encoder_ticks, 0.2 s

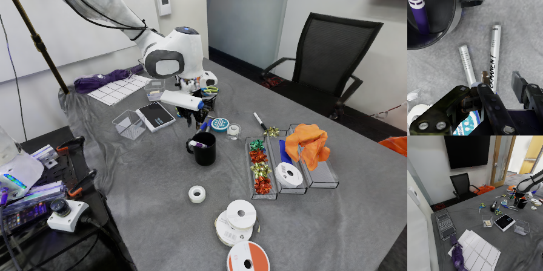R joints -8 32 -7 -113 7 144 -48, 585 -156 80, -2 1 -100, -45 89 2, 33. Camera 265 -714 605, 40 62 -67, 81 -59 -6
1958,2415,1966,765,2122,3682,1505,33

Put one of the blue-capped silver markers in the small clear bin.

1950,2468,1975,752,2135,3762,1489,33
